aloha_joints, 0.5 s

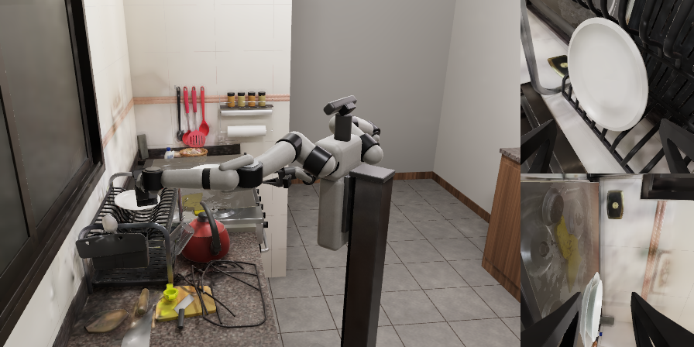R joints -27 77 -74 -147 -54 27 12, 403 -32 170, 76 63 -14, 10 11 99, 40. L joints -28 81 -8 -63 -12 -66 -35, 519 516 250, 68 -37 -63, -54 33 -77, 83. Torso joints 693. Base. Camera -713 1470 870, 57 -75 -34, -80 -60 0
[-0.489, 1.412, -0.138, -1.095, -0.218, -1.152, -0.608, 0.92, -0.479, 1.340, -1.299, -2.565, -0.944, 0.467, 0.215, 0.44, 0.693, 0.000, 0.000, 0.000]

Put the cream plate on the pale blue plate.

[-0.488, 1.261, -0.074, -1.033, -0.352, -1.115, -0.622, 0.93, -0.479, 1.340, -1.299, -2.565, -0.944, 0.467, 0.215, 0.44, 0.693, 0.000, 0.000, 0.000]
